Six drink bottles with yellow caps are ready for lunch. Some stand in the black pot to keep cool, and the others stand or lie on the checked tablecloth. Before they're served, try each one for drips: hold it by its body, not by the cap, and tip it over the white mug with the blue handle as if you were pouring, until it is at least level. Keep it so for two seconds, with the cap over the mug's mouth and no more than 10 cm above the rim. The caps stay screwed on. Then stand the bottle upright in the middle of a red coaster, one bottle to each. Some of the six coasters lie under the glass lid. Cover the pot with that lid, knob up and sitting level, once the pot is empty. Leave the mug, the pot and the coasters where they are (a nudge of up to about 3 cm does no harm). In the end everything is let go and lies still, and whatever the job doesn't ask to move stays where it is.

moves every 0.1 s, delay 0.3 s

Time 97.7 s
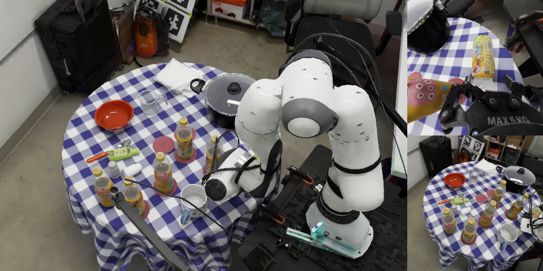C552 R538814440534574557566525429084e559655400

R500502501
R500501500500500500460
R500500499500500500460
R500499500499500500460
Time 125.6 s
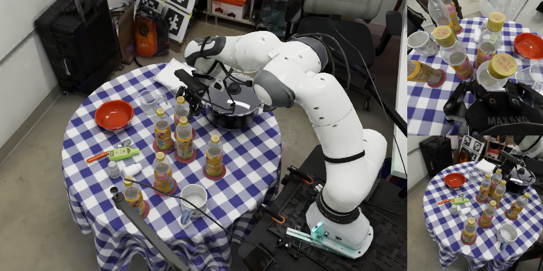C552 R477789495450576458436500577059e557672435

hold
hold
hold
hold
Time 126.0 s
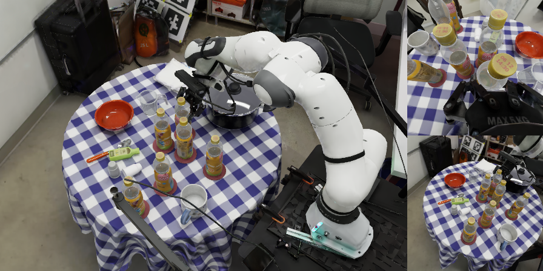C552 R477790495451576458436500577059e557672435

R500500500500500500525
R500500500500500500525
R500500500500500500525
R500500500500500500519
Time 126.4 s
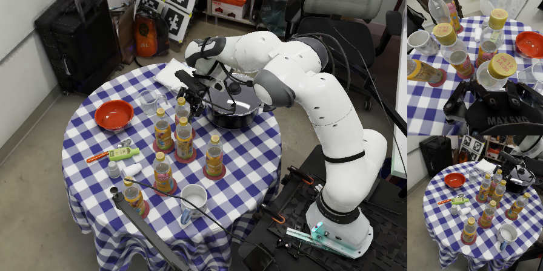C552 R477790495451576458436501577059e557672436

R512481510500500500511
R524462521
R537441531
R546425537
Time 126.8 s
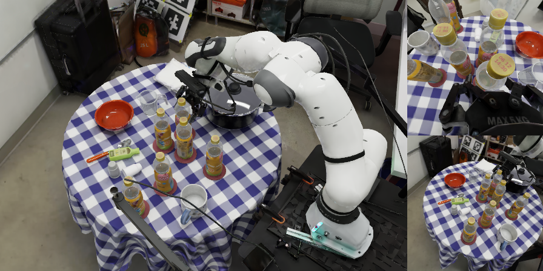C552 R478790495451576458436501577083e558671436

R544428533
R538438527
R522463513
R509484503
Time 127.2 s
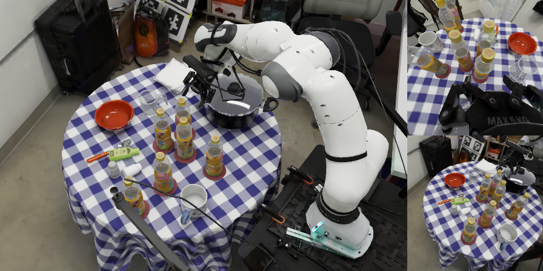C552 R487776504451577460436499577084e564666436

R500498497
R498503496
R498504496
R498503499
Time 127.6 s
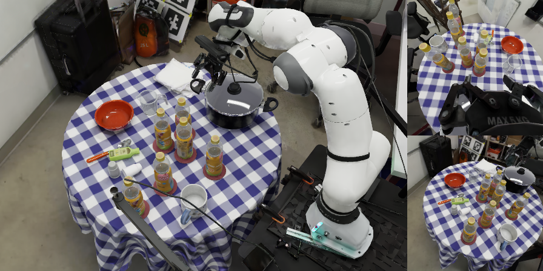C552 R495762510449576460437498578084e570662435

R499502501
R500501503
R500500503
R500499503
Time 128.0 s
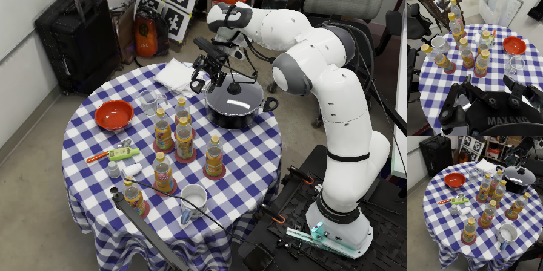C552 R495763508450576458436500577084e570662435

hold
hold
hold
hold
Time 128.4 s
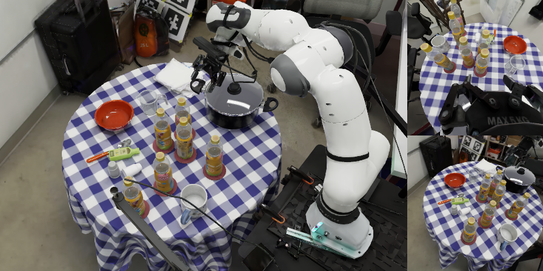C552 R495763509451576458436501577084e569663436

hold
hold
hold
hold
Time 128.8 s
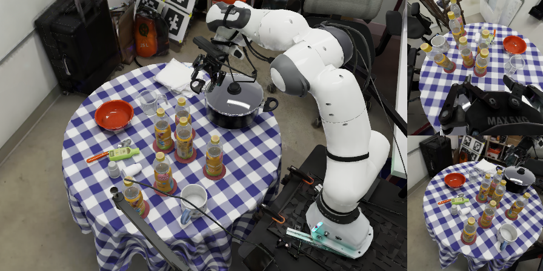C552 R495763509451576458436501577084e569663436

hold
hold
hold
hold
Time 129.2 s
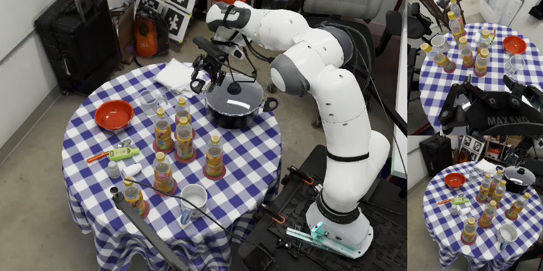C552 R495763509451576458436501577084e569663436

hold
hold
hold
hold
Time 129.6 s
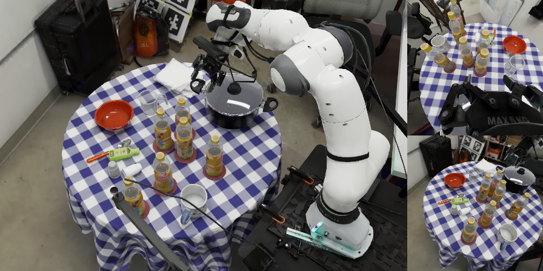C552 R495763509451576458436501577084e569663436

done
